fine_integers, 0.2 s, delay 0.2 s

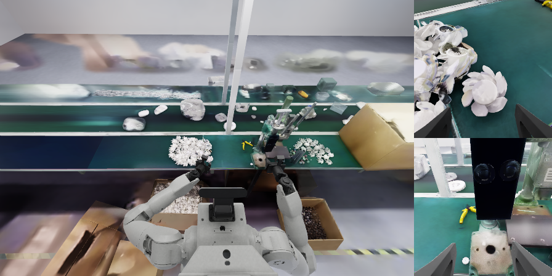R 485 -371 222, 97 4 -26, 3 -100 -2, 54. L 584 44 36, 80 -42 -43, -47 -88 -1, 62. Camera -87 66 1126, 64 -2 -77, -2 -100 1
48545,-37064,22249,-24620,-221,-18933,5430,58415,4362,3627,23862,-6068,15101,6208

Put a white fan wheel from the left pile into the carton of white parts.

48829,-37632,24052,-24496,-542,-19009,5433,59468,3466,3366,23749,-6060,15112,6215
